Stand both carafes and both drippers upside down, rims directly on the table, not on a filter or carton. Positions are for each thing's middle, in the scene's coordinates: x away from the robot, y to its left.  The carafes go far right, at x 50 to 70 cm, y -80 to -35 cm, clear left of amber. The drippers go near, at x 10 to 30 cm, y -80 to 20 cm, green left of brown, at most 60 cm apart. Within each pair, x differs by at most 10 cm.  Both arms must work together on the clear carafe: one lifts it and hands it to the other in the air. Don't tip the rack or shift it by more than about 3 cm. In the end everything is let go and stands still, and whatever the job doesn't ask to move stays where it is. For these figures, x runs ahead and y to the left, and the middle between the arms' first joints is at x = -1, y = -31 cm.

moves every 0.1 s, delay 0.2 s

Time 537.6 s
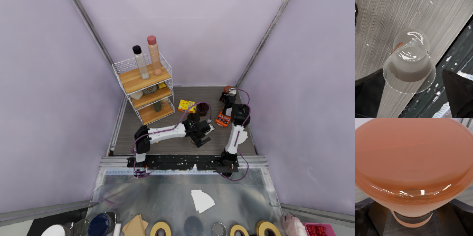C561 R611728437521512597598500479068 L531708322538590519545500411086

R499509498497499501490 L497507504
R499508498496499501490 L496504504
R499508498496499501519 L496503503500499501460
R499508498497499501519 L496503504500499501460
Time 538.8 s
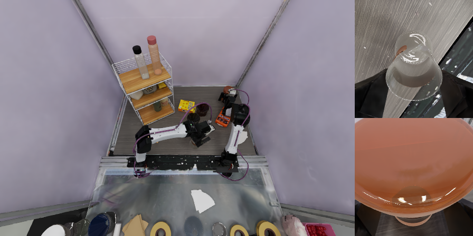C561 R611729437521513597598500479086 L531710322538590519545499411072

R487493439478499509500 L517460510499493490490
R484473428478498516500 L533454520499487478490
R482467420478497523500 L543454529499481471490
R481468414478498530500 L548459540497476465490
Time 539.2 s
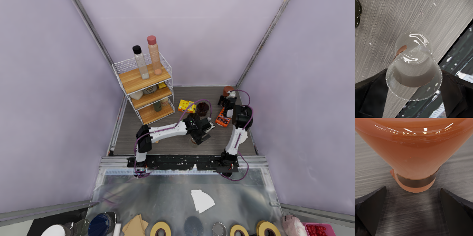C561 R607731425517532593598502481086 L531705325538591519549498413072

R481473409478499535500 L553458548497474461490
R476480408478500539500 L556454554498472457490
R470485407478501541500 L556454558499471455490
R465485407480502543500 L553462556498471455490
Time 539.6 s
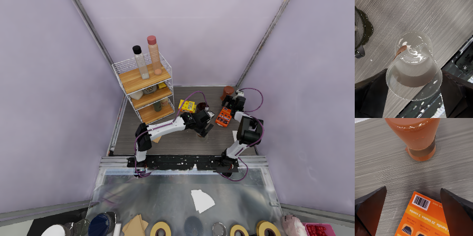C561 R604713403507546589596522481086 L541697336553580528566482427072

R463483408481503544500 L549470555497472455490
R462476412484505545500 L543475548497474458490
R462468417487506546500 L538474544497475459490
R459469421489507548500 L532470533499478463490
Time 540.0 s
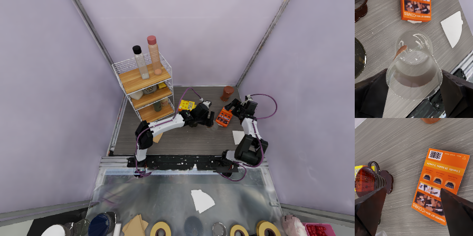C561 R598701379492554583582551474086 L552694351567562541573456448072

R457470424490508550500 L527466524500482465490
R456477435490507551500 L521466516502487472490
R456482445490506551500 L516468511503491478490
R460491459490504552500 L513469507503494483490
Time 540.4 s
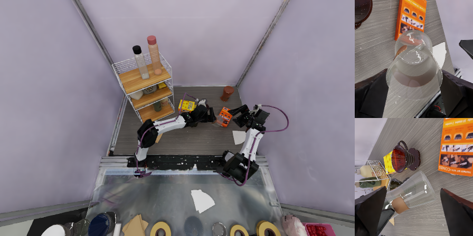C561 R591687358481551584554576465086 L558696359570549552570437465072

R464498468489503553500 L511472505504496487490
R470502477490502553500 L509475504504497489490
R475502482491502552500 L509476503504498490490
R481500489493502548500 L508477503504498490490
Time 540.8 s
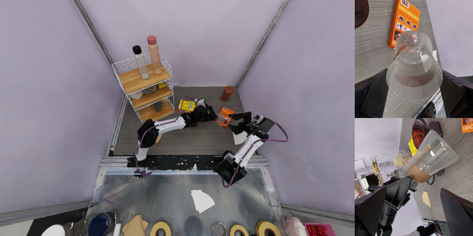C561 R583683346467545583516589458086 L559694361571544555566432469072

R485498493495503544500 L508478503504499491490
R489500499496503537500 L506482503504499493490
R492502504495504531500 L504485502503500495490
R494502510498504521500 L503489500502500496490
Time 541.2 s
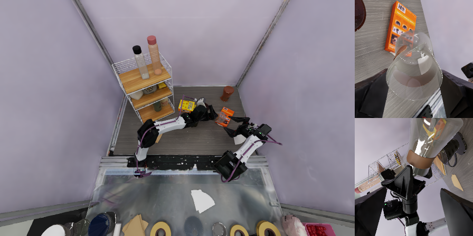C561 R579685344455535582479585452086 L560691362572539557563429469072

R493500514500503513500 L501493499
R490497514502501508500 L500496498
R490496514502501507500 L499498498
R493501510500501506500 L499498498
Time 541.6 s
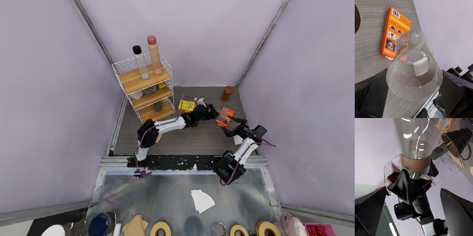C561 R577686346452529583462579451086 L561689363573535559561427468072

R493505507498500506500 L500497498
R497505504498501505500 L500497498
R499506503498501503500 L500497498
R500508501498501503500 L499497498
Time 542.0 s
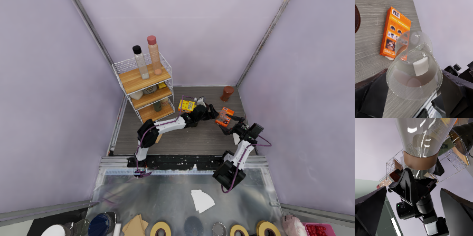C561 R574684348450525583460578452086 L561689363573535559561427468072

R500508500498501502500 L499497499
R499508500497500502500 L499497499
R499508500497500502500 L499497499
R499507500 L499498499
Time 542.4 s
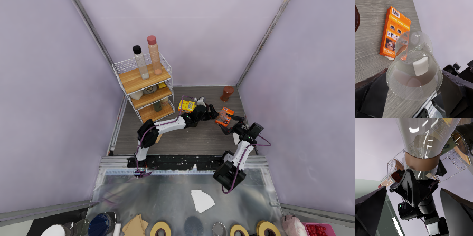C561 R574684349450524583459578453086 L562689362573535558561427468072

R499506500 L499497499
R499504500 L499498499
hold
hold
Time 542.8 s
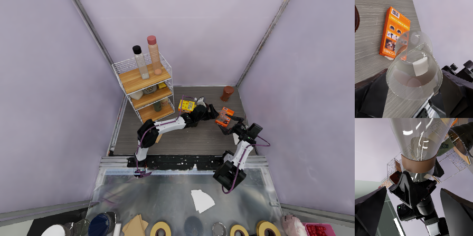C561 R574686349450525583458577451086 L561688362573535559560427468072

hold
L500502500
hold
hold
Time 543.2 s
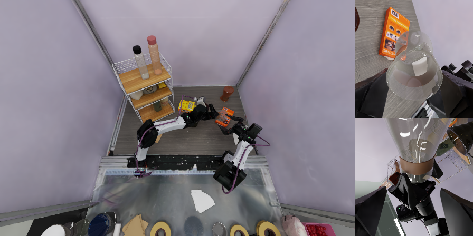C561 R573686349450525583458577451086 L561688362573535559560427468072

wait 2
R502501506501502499500
R503503513502503498500
R500506521504503498500
R498505526505504498500
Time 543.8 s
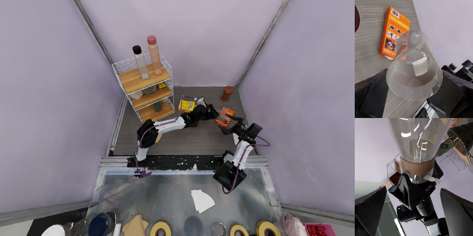C561 R573686349450526583458577451086 L561688362573535558560427468072

R495506530505504498500
R494504533505504498500
R492502533505504498500
R491501532505504499500
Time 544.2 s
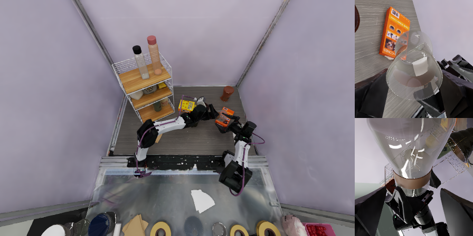C561 R570691355449525582459577451086 L561688362573535558560427468072

R492500525504503499500
R493497518504502498500
R498495512504502498500
R501494508503502498500
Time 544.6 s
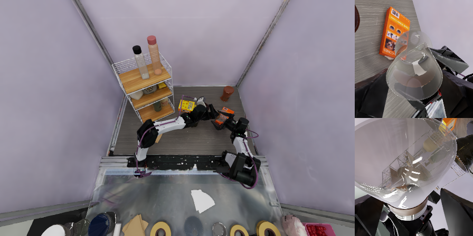C561 R565695363447527581459575448086 L561688362573535558560427468072

R503494506503502499500
R503493505503502499500
R503493504503501499500
R502493504503501499500
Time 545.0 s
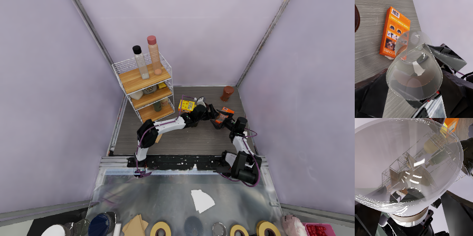C561 R564696364448527581459575448086 L561688362573535558561427468072

R502494503503501499500
R502494503
R501495502
R501497501
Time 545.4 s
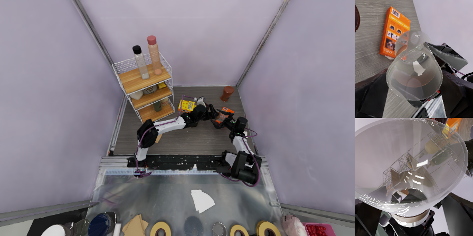C561 R564695365449526582459576450086 L561688362573535558561427468072

R501497501
R500497501
R500498501
R500498501
